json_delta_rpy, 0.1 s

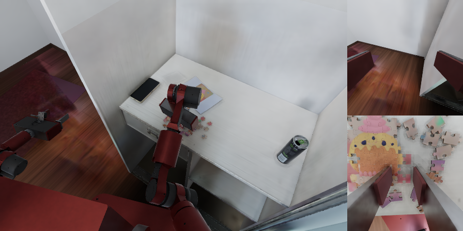R 561 -156 18, 22 -10 -97, -41 -91 0, 31. L 462 410 44, 92 -3 -40, -2 -100 1, 92. Camera 54 -236 802, 57 13 -81, 23 -97 0

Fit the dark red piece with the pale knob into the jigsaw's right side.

{"right": {"grip": 0.41}}
